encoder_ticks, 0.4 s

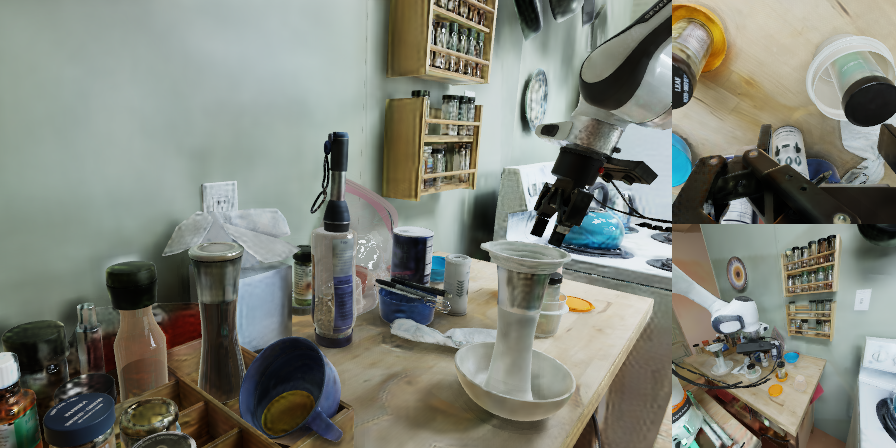R joints 3 -26 -29 -163 9 146 -71, 367 -108 157, 21 22 -95, -64 77 3, 77. Camera 110 716 339, 68 -71 -21, -72 -69 2
2085,1751,1718,198,2154,3704,1235,77

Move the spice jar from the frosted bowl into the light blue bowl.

2140,1686,1651,144,2191,3713,1098,77
